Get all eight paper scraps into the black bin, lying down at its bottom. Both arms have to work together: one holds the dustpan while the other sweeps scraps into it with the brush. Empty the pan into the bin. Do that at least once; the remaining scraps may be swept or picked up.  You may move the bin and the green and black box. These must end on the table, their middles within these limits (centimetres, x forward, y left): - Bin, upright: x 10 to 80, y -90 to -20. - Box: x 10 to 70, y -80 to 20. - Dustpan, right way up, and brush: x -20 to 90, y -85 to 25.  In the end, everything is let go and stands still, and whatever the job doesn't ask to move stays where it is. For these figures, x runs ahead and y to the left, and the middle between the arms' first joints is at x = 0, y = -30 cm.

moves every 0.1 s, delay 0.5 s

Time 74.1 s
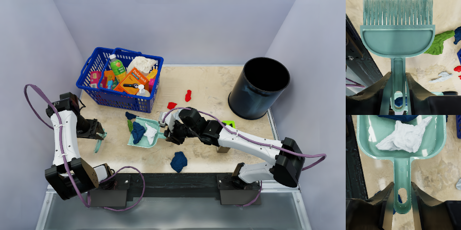C561 R495699333422559518521498598025 L422701333507600503511496599021

R528493506497511499490 L493491510507506507490
R528491507497511499490 L493492509508506508490
R528489509497512499490 L494491510508506508490
R533485512497515500490 L495491510508508508490
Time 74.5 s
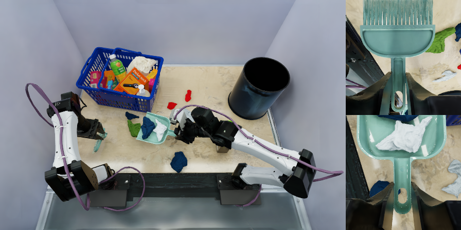C561 R506693334424559525530498595025 L423700333505600505517495598021

R523483511499512501490 L494492510508506507490
R522476512500512503490 L493492511508506508490
R523475515500512502490 L493492512508506508490
R530472519500515503490 L493491512509507509490
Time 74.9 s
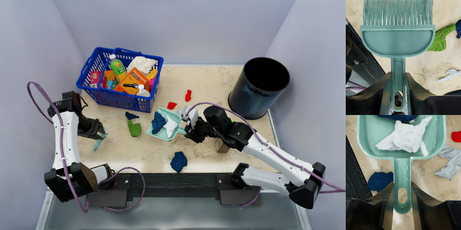C561 R516690334427560533540499591025 L423699333503600506523493597021

R521476515500511503490 L493491513509505508490
R520476514501511503490 L492491514510506508490
R520476514500510503490 L493491515510506508490
R526473518501513503490 L493491516511508508490
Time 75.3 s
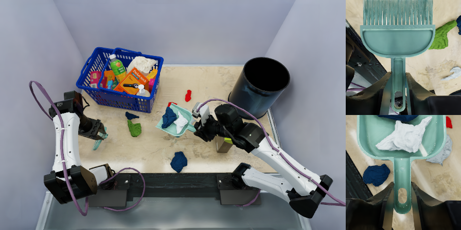C561 R527686336433561542552499586025 L424699333502600507529492595021

R530469523502515503490 L493491516511508508490
R529469522502514503490 L493491516511508508490
R528471522502513503490 L493491516511508508490
R529473523502513502490 L494491516511508508490
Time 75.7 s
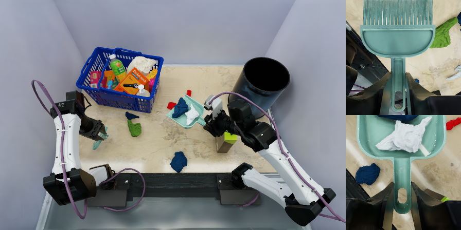C561 R537680340439560552564498577025 L425698332500600509534492594021

R530474524502513502490 L494492516511508508490
R529476526501513501490 L494492517512508509490
R530478528501513501490 L494493517512509508490
R530479529502514501490 L494494517511509508490
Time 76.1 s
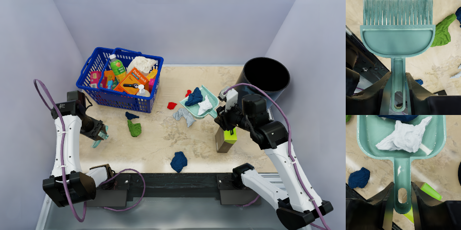C561 R549672346450558564578498562025 L425698333498599512542490590021

R531479529502514501490 L494495516510508508490
R533478530503514501490 L495497515510508508490
R535477531503515501490 L495497515510508508490
R536479531503515501490 L495498514510508507490
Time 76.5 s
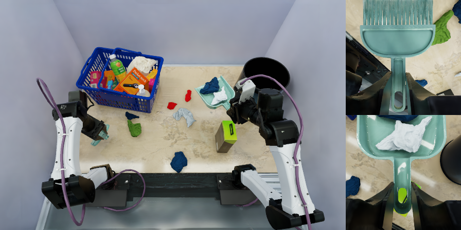C561 R560665351463556574589498546025 L426697333497599516549487586021

R537481531504516501490 L495499514510508507490
R540482532504517501490 L496501514509508507490
R540483532505518501490 L496501515509508507490
R543484535506519501490 L496501515510508507490
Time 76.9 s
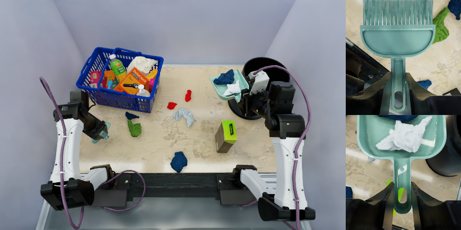C561 R571660356476556579595497530025 L426696334495598521557486581021

R545484536508519500490 L496500516510508507490
R546484538509519499490 L496500515510508507490
R548489539508519498490 L496500516510508507490
R548494538508519498490 L496501516510508507490
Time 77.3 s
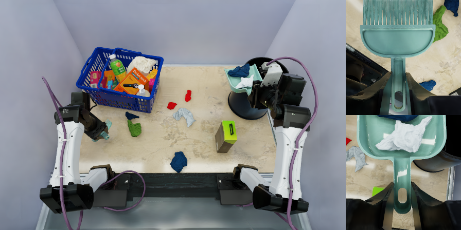C561 R583658362490557582599498514025 L427696335495597525563484576021

R549497537508519497490 L496501516510508507490
R548502533505518494490 L497501517511509507490
R547509530501517491490 L498501518512510507490
R537510524495512486490 L498501518512511507490
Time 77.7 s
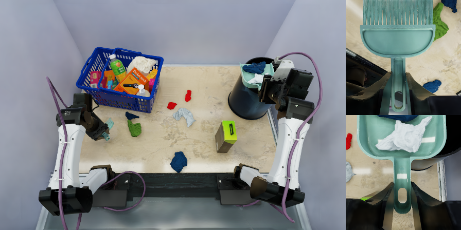C561 R594658367505557582600498496025 L428697335494596528570484570021

R528507519491508481490 L498501519512512507490
R519498516489504477490 L498501520513512507490
R512489515488500475490 L499502520513512507490
R510483513487499474490 L501502520513512507490
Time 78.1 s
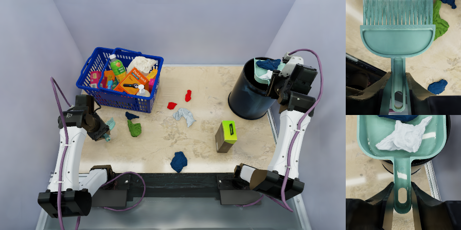C561 R606659373519556581598494480025 L428698335494595531576484563021

R511485511486500474490 L501501520513512507490
R510489509484500474490 L501501521513512507490
R508491509483499475490 L500502521513512507490
R508489510482498476490 L500502521513512507490
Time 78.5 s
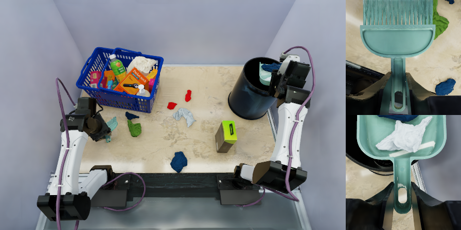C561 R612663375533560573594478475025 L429700336495593536583484553021

R507487511481497476490 L501502521514512507490
R506486512481497476490 L502502522514512506490
R505487512480497476490 L502502522514512506490
R504488511480497476490 L502502523514512506490
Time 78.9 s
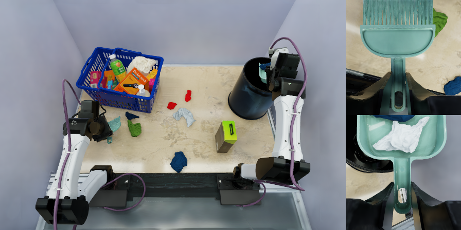C561 R611659377544560566587454483025 L431702336497591540590485542021

R504488511480497477490 L503502523514512505490
R503489512480497477490 L505502523514513505490
R502490513480497477490 L505502523514513504490
R501492514479497477490 L506502524514513504490
